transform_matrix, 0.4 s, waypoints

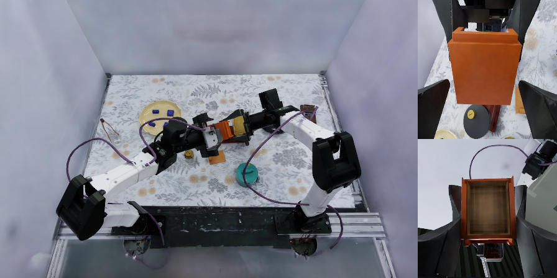R 287 -25 226, -10 94 -32, -82 -26 -50, 64. L 285 14 214, 45 -85 -28, -82 -27 -51, 91. Camera -174 26 968, 50 1 -87, -1 -100 -2
right matrix: 0.558 -0.824 -0.095 0.287 -0.220 -0.257 0.941 -0.025 -0.800 -0.505 -0.325 0.226; gripper: 0.064
left matrix: -0.359 -0.818 0.450 0.285 -0.457 -0.266 -0.849 0.014 0.814 -0.510 -0.279 0.214; gripper: 0.091

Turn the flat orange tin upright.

right gripper: 0.023
left matrix: -0.366 -0.818 0.444 0.266 -0.451 -0.261 -0.853 0.046 0.814 -0.513 -0.274 0.224; gripper: 0.092
